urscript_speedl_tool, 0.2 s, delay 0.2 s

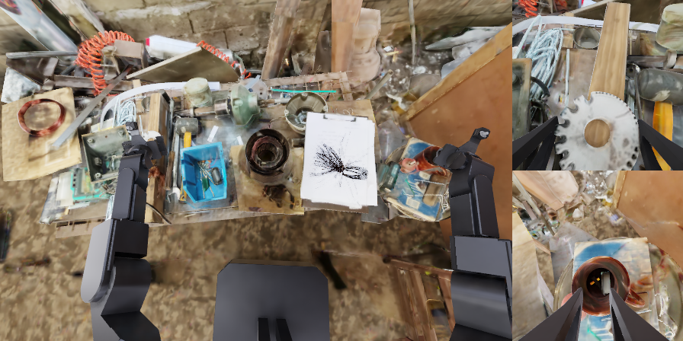R 622 730 246, 29 80 53, 88 0 -48, 27. L -379 776 311, -12 68 72, 99 0 17, 81. Camera 885, 0 97 25, 100 0 0

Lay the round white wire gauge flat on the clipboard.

speedl(in_tool([0.001, 0.002, 0.000, 0.00, 0.00, 0.00]), a=5) # right
rq_move(185) # right
speedl(in_tool([0.027, 0.000, -0.028, 0.01, -0.01, -0.01]), a=5) # left
rq_move(151) # left
